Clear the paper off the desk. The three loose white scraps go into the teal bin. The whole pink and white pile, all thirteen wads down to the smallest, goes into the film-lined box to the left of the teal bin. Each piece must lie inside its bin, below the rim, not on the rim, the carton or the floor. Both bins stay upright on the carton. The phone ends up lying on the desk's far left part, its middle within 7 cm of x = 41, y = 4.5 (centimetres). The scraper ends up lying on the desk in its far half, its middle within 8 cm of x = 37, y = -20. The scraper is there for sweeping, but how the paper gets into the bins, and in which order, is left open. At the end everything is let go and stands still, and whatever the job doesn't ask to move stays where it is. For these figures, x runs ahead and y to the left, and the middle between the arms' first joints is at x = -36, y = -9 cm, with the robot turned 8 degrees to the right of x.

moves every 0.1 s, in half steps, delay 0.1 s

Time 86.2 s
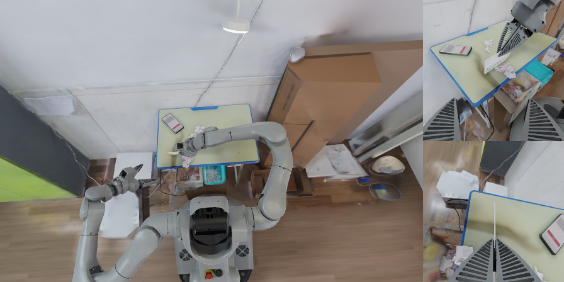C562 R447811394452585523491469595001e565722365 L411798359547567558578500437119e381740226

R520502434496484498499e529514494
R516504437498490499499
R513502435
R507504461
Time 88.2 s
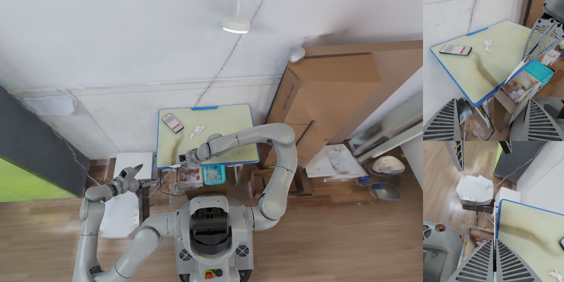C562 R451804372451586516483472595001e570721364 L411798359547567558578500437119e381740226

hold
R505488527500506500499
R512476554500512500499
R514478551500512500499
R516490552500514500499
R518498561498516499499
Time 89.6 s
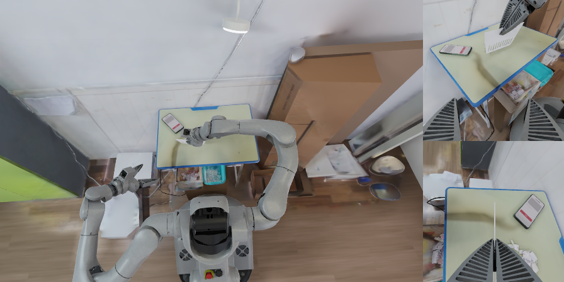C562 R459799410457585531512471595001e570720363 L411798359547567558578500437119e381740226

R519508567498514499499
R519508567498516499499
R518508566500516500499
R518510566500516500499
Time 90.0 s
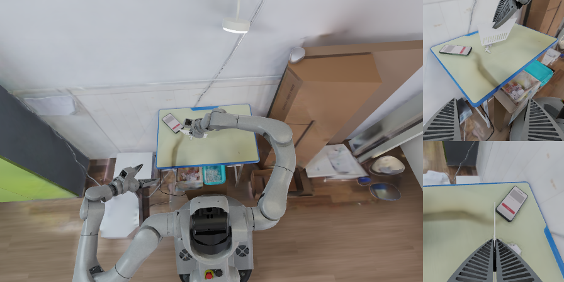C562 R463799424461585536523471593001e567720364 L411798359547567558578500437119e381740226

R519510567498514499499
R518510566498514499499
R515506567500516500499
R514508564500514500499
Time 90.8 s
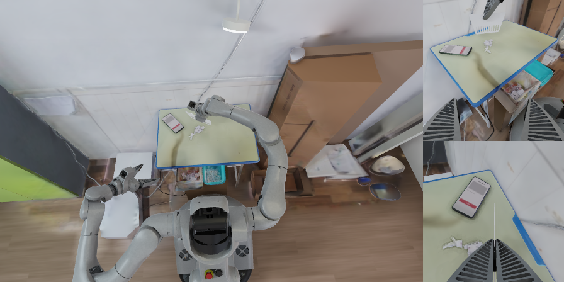C562 R471799453471585543543471586001e556722366 L411798359547567558578500437119e381740226

R512536559500514500499
R504534537498508499499
R499536511
R496540500
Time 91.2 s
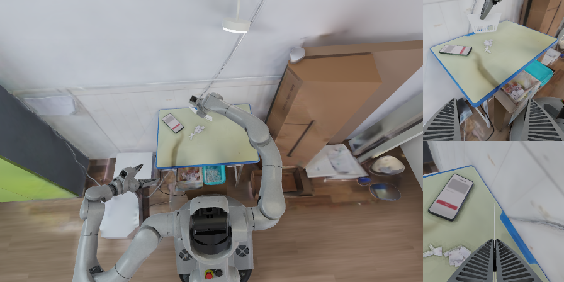C562 R473804463474585546549471582001e548725366 L411798359547567558578500437119e381740226

R498536495
R497522492
R493516488
R491512487
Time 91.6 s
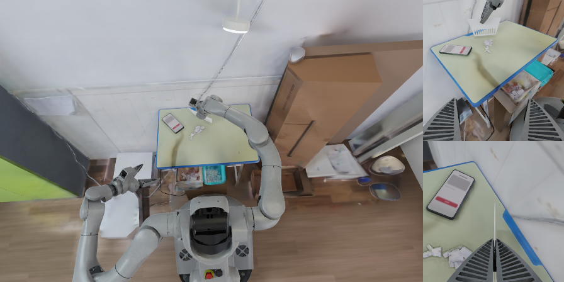C562 R473808462475585546549471582001e548728366 L411798359547567558578500437119e381740226

R491514482
R491516481
R493516481
R493514481
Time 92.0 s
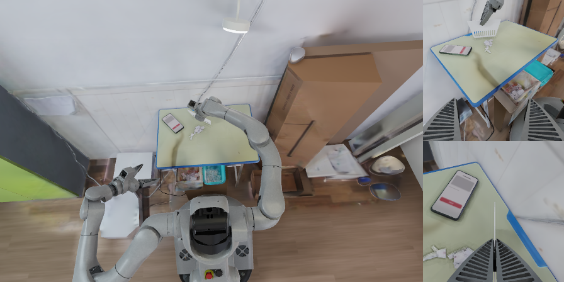C562 R471809460474585546549471582001e548729366 L411798359547567558578500437119e381740226

R489512473
R482514463
R477512450501496498499
R474510439501492498499
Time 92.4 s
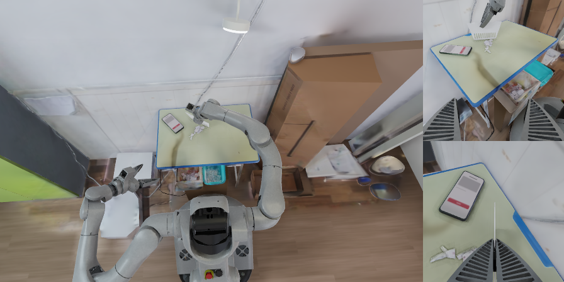C562 R468810455474585546549470582001e549730366 L411798359547567558578500437119e381740226

R474510433501490498499
R478510434501488498499
R479510433500486500499
R481508432500486500499
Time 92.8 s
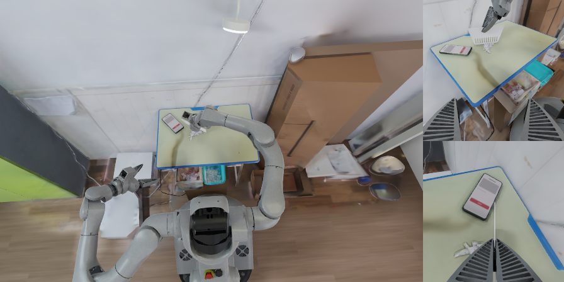C562 R462811442472584546542468585001e553731366 L411798359547567558578500437119e381740226

R484508431501484498499
R484506431499482497499
R484506431498482499499
R487504430500482500499
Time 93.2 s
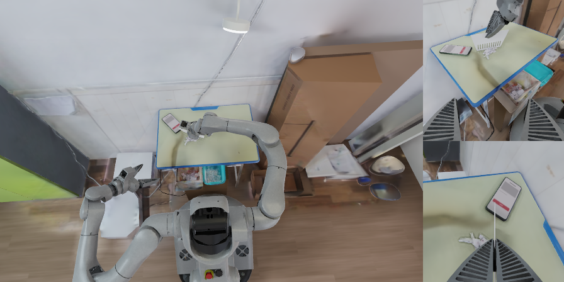C562 R458812429467584543532468589001e558731366 L411798359547567558578500437119e381740226

R489504430503482499499
R489504429502482501499
R491504430500482500499
R493504430500484500499e521490497
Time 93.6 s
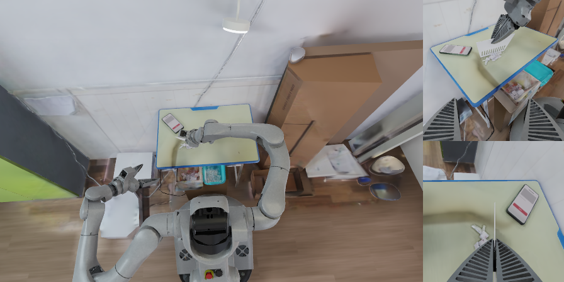C562 R456812415462584539521466592001e563731365 L411798359547567558578500437119e381740226

R496504429501484498499
R497502432500484500499
R500504458500490500499
R500504467502492501499
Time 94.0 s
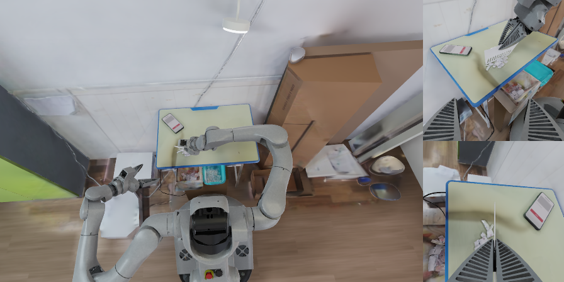C562 R455812402458584536511466593001e566730365 L411798359547567558578500437119e381740226

R499504464502492501499
R501504465500492500499
R500504471500494500499
R500504480
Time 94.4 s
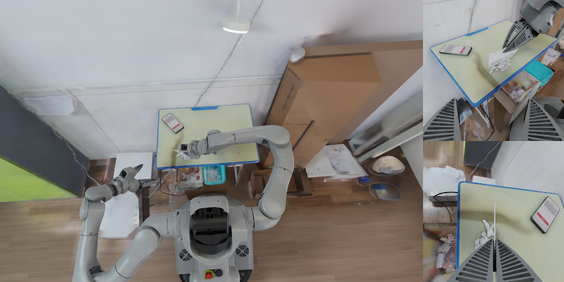C562 R455812396456583534506465593001e568730364 L411798359547567558578500437119e381740226

R501504485
R501506483498498499499e503488499
R500504482500496500499e503488499
R500502482
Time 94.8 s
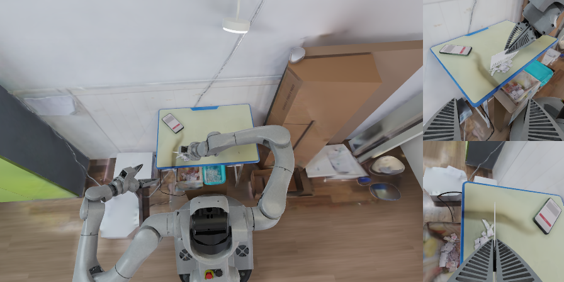C562 R455812394456583534505464593001e569729364 L411798359547567558578500437119e381740226

R500504482
R501504485498498499499
R501504485
R501504487
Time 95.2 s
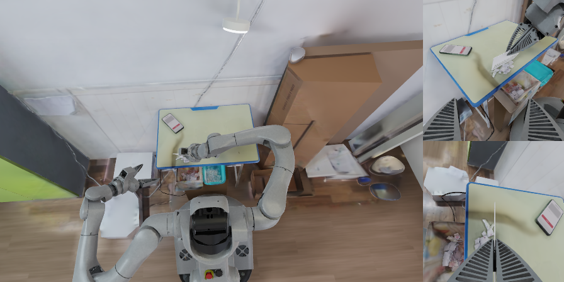C562 R455812392456583534503464593001e569728364 L411798359547567558578500437119e381740226

R502504492
R500502496
R500502496
R502504496
R501504498
R501502498
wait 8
R486466498500496500499
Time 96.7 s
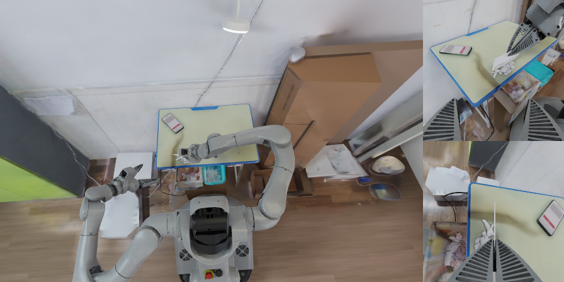C562 R455812391456583533503464593001e568727364 L411798359547567558578500437119e381740226

R470428499498494499499
R445432509499490502499
R432460512500484500499
R428476508498484499499
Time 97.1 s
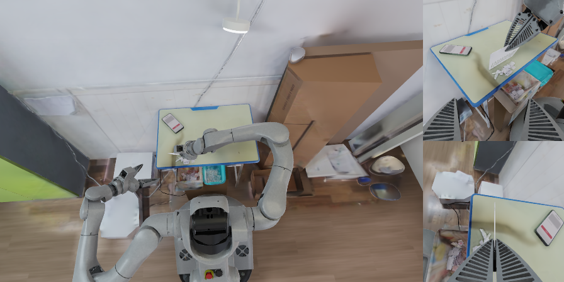C562 R448803390454584528497466594001e564722365 L411798359547567558578500437119e381740226

R422476510497478501499
R419480513498472504499
R442486510499480502499
R459488512499476502499
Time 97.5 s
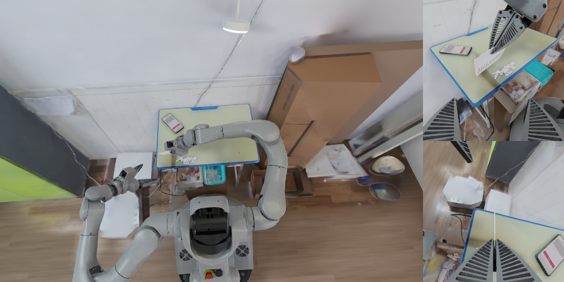C562 R434801391451585519482469593001e555718366 L411798359547567558578500437119e381740226

R465490514500468500499
R478488518499466502499
R489488519501464503499
R506490520501466503499
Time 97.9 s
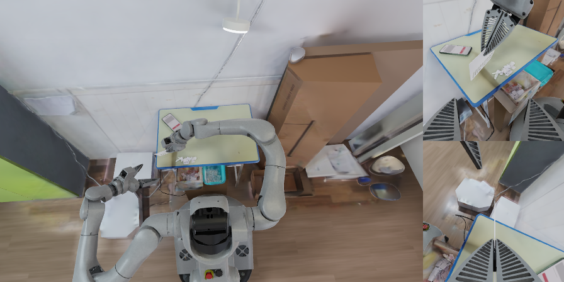C562 R430800393448585506461470587001e552717366 L411798359547567558578500437119e381740226

R517492521501466503499e514524502
R526496521501466503499e514532502
R530504516499466502499
R531518514499466502499
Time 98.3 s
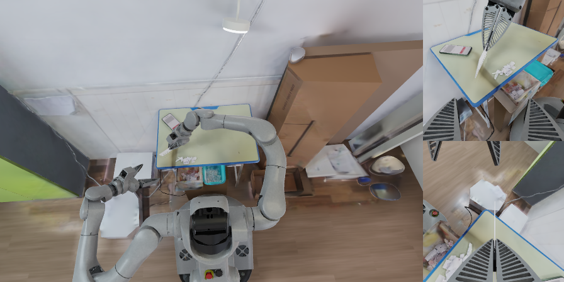C562 R434800397449585493440470574001e555721366 L411798359547567558578500437119e381740226

R530530512499468502499
R516540503499482502499
R502544501499494502499
R498530499
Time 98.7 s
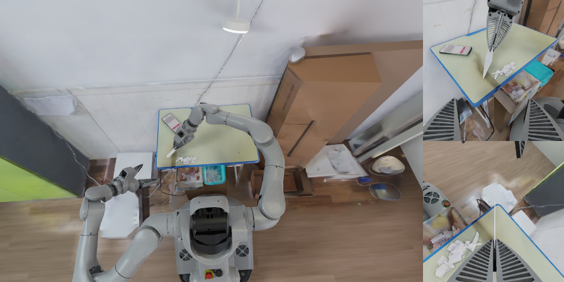C562 R440806398451585484428470562001e554727366 L411798359547567558578500437119e381740226

R499514497
R503506495
R507506494
R511506496
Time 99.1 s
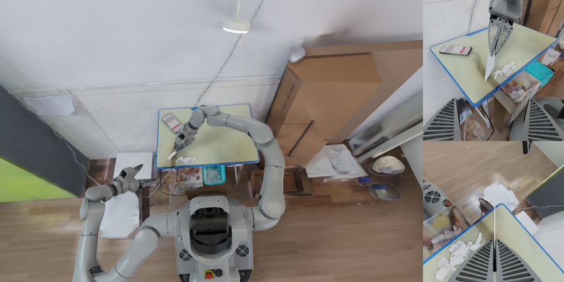C562 R441810397450585483427470562001e555729366 L411798359547567558578500437119e381740226

R512506497
R512504499
R510502498
R519502493
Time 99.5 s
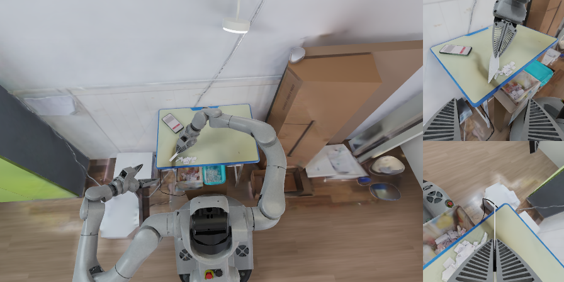C562 R443811395450585483427470562001e559729366 L411798359547567558578500437119e381740226

R527504489
R539504479502506501499
R548504469502510501499
R536502475501522498499
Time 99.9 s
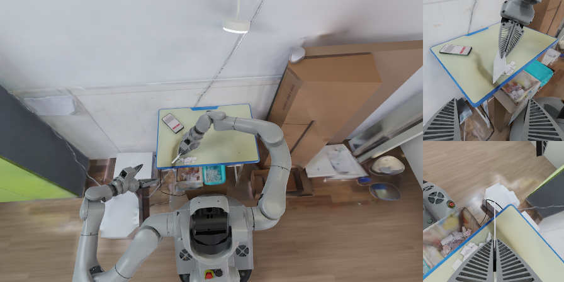C562 R448812390449584484429468563001e566727365 L411798359547567558578500437119e381740226

R516502485499536497499
R507502490501540498499e529500489
R504502491501540498499e521510492
R501504489500542500499
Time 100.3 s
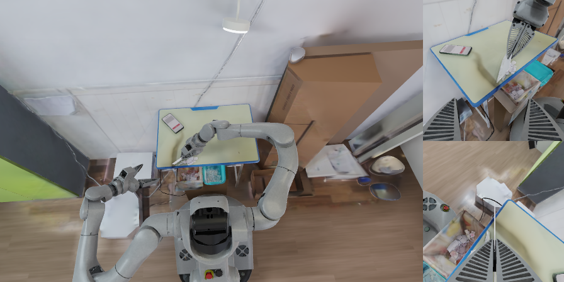C562 R451812386447585497445469578001e574724362 L411798359547567558578500437119e381740226

R498504490500540500499
R498504490500540500499
R497504492501540498499
R497506488501538498499
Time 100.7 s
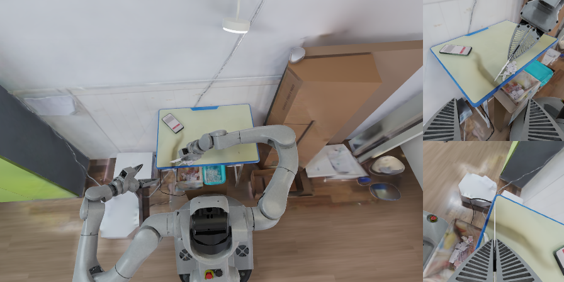C562 R450811385448584513471469590001e573727363 L411798359547567558578500437119e381740226

R495506487501536498499
R495508469501528498499
R495506454500518500499
R492504447500508500499
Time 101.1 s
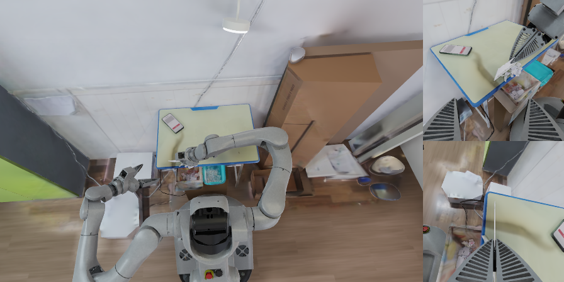C562 R449812381453584525493468595001e565734365 L411798359547567558578500437119e381740226

R488504450
R490502464e487474505
R496492480e498458504
R500500500500500500499
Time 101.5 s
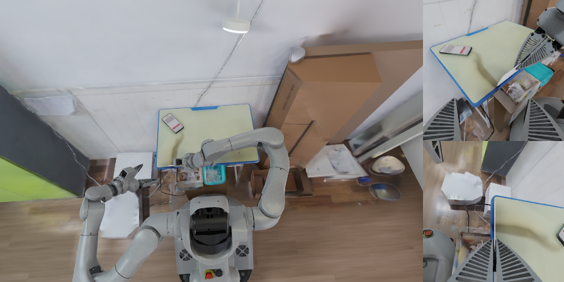C562 R447812374453584527496468595001e562734365 L411798359547567558578500437119e381740226

R500500500500500500499
hold
hold
R501492498
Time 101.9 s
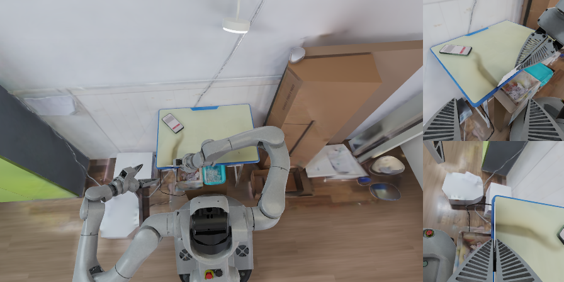C562 R447812374453584527496468595001e562731365 L411798359547567558578500437119e381740226

R501484498
R499470502
R497456505
R498468508e502462501
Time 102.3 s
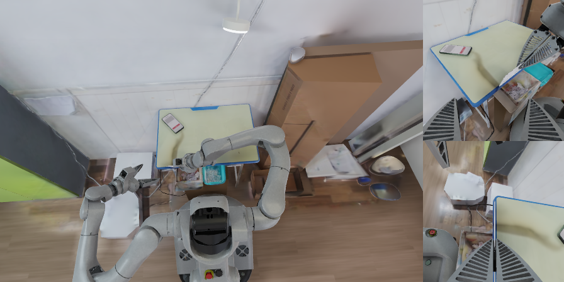C562 R448809373454585525495469595001e562729365 L411798359547567558578500437119e381740226

R498484508e503474499
R497490507
R496494505
R496494505
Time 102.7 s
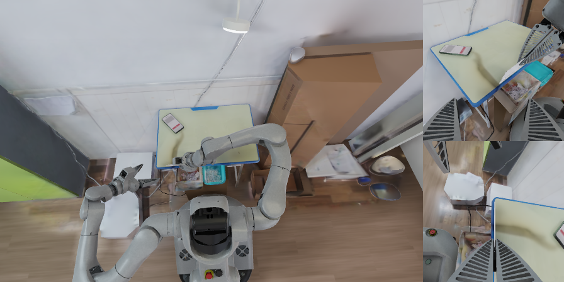C562 R448806373454585526495469595001e562725365 L411798359547567558578500437119e381740226

R496494505
R497496505
R498496504
R498496504
R496496503
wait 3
R510486525508498502499
R523472550517496501499
R528478544513498500499
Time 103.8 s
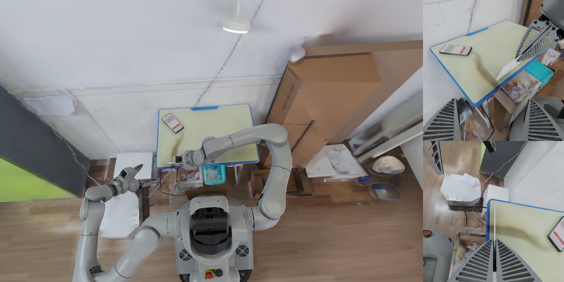C562 R448803377452583529495464593001e564725365 L411798359547567558578500437119e381740226

R531494546516498499499
R534508556520496500499e545498488
R541518559518494500499e552504484
R525506541513496501499
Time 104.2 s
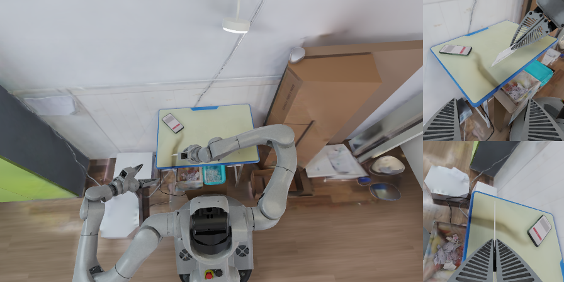C562 R454802389451578539493452587001e571724363 L411798359547567558578500437119e381740226

R528510540512498499499
R530518549515496501499
R535518556517496501499
R527516532511498501499
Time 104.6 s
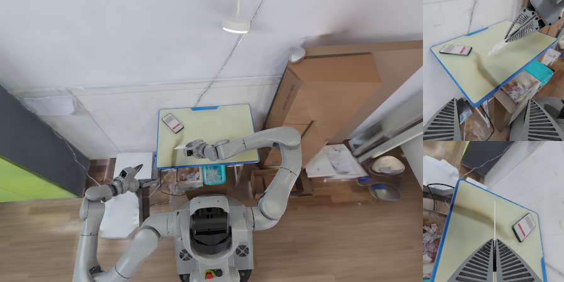C562 R459803401449572547491441580001e579726360 L411798359547567558578500437119e381740226

R526516534511498501499
R530518549514496502499
R535520556517496501499
R524514538511498501499
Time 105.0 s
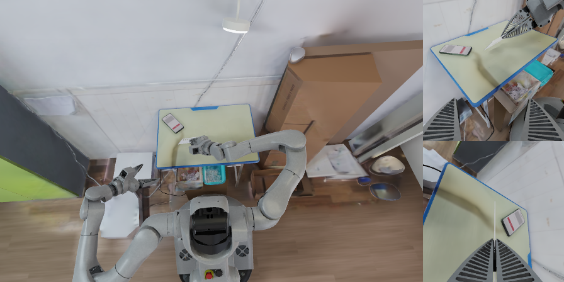C562 R464805411447565554490432572001e587729356 L411798359547567558578500437119e381740226

R525514541510498502499e527524480
R530518554516498503499e534530474
R541530559514498502499
R526522539510498502499
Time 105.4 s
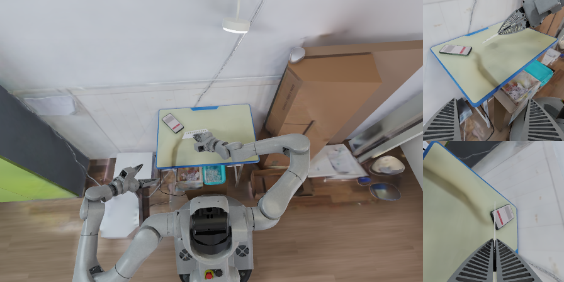C562 R469806421444557560490423563001e593732352 L411798359547567558578500437119e381740226

R527518541511500501499
R530520554514498502499
R536524564516498503499
R527520541510498502499
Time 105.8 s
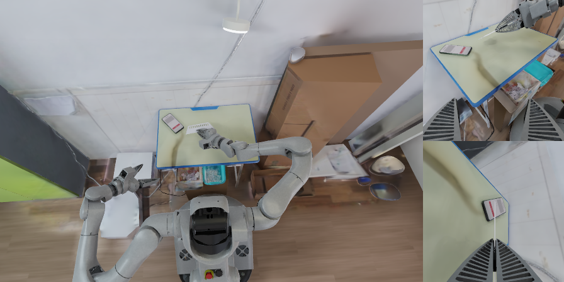C562 R473808432441549565490417554001e596735349 L411798359547567558578500437119e381740226

R525522541510498502499e511530485
R530522554514498502499e509536485
R538532560514498502499
R526524539510498502499
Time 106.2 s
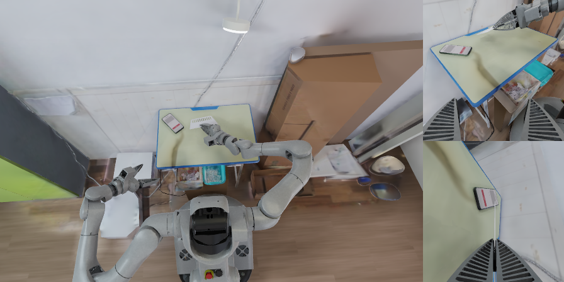C562 R478810443439540568491411544001e598740347 L411798359547567558578500437119e381740226

R523536535508498502499
R523544544513498501499
R524550542511498501499
R514556518
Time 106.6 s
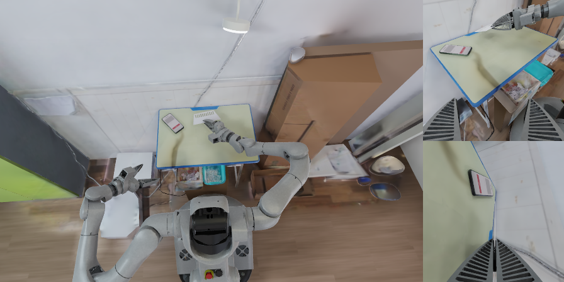C562 R483814453437532571492407535001e597746346 L411798359547567558578500437119e381740226

R504558500
R499548493e491532496
R499536493e494526493
R503528493
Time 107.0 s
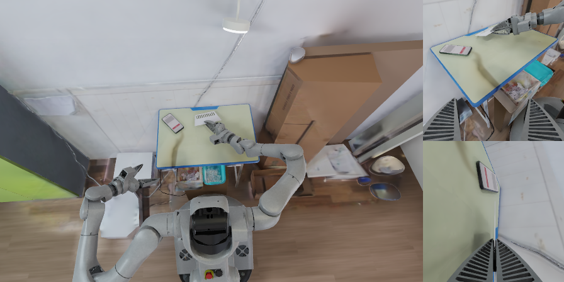C562 R484821455437531571492406534001e594751346 L411798359547567558578500437119e381740226

R503524495
R500512496500500500519
R499508497499500502519
R499506497499500502515
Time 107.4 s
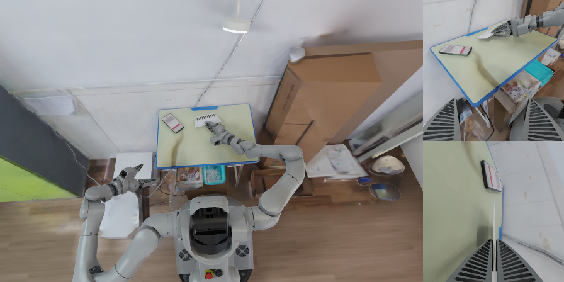C562 R484824455437531571492406534011e594753346 L411798359547567558578500437119e381740226

R499506497
R500506496
R502506496
R501504498
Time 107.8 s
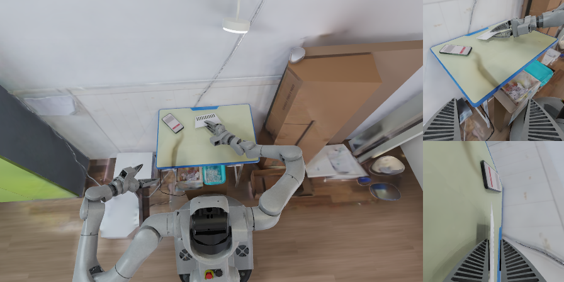C562 R484824455437531571492406534019e594753346 L411798359547567558578500437119e381740226

R510504487
R519502478
R535504463
R545498455
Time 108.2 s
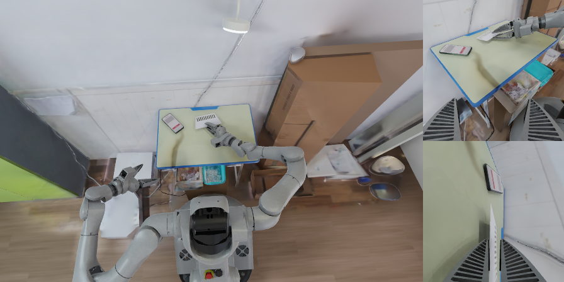C562 R486825451436531570493407535019e597752344 L411798359547567558578500437119e381740226

R549470457501502498522
R547440462501502498522
R533432478501500498540
R521438492501502498533e530480465
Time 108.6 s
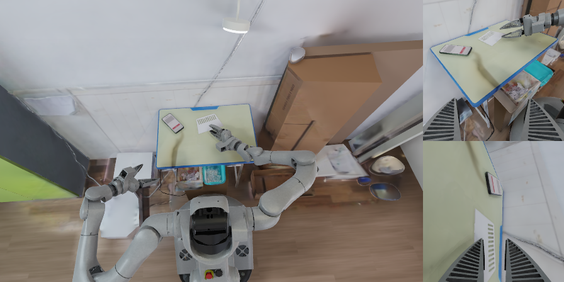C562 R493819442436532570492407535045e606748336 L411798359547567558578500437119e381740226

R515442496501502498540e523488469
R517450492500502500534
R512470497500500500521
R506484505503500499507
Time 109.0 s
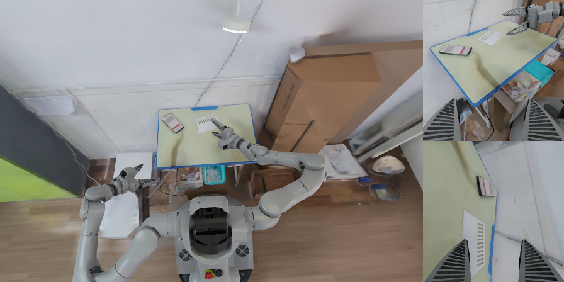C562 R496809440436532570492407536095e610744331 L411798359547567558578500437119e381740226

R501494503
hold
hold
hold
hold
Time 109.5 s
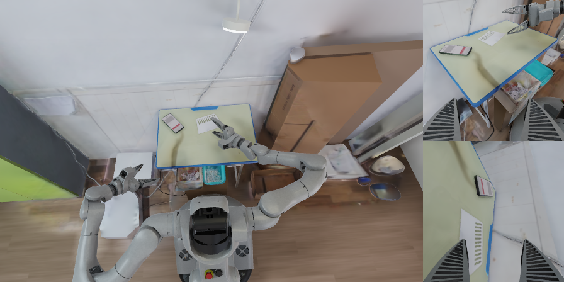C562 R496808440436532570492407535098e611744330 L411798359547567558578500437119e381740226

hold
hold
hold
hold
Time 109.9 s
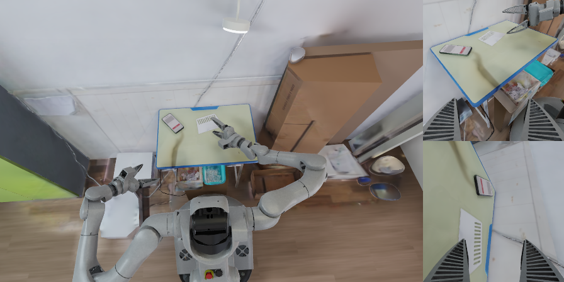C562 R496807440436532570492406534098e611744330 L411798359547567558578500437119e381740226

hold
hold
hold
hold
